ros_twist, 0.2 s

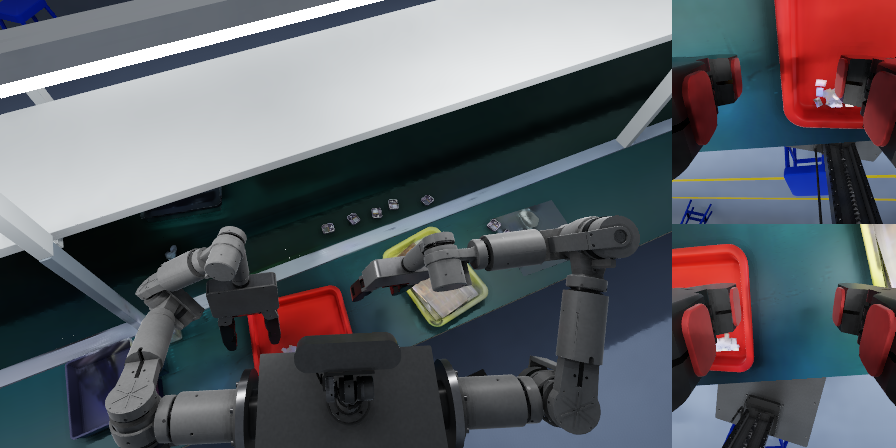R 361 -105 147, 17 21 -96, 17 -97 -18, 106. L 256 270 75, -22 6 -97, 8 -99 -8, 106. Camera -115 13 1293, 53 -1 -85, -5 -100 -2

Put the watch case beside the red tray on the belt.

right_twist: {linear: {x: 0.023, y: -0.049, z: 0.027}, angular: {x: 0.00, y: 0.00, z: 0.00}}
right_gripper: {position: 0.106}
left_twist: {linear: {x: 0.000, y: 0.000, z: 0.000}, angular: {x: 0.00, y: 0.00, z: 0.00}}
left_gripper: {position: 0.106}
